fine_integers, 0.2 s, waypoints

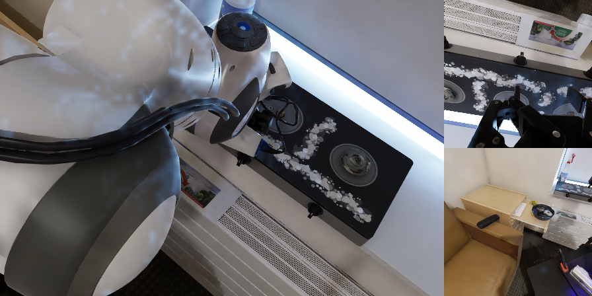R 523 -425 184, 26 -20 -94, 52 85 -4, 79. Camera -3 -211 885, 54 -21 -82, -10 -98 18
52285,-42550,18390,7536,27183,-1810,7930

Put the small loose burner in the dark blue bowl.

52063,-46117,18008,8265,27034,-1629,7946
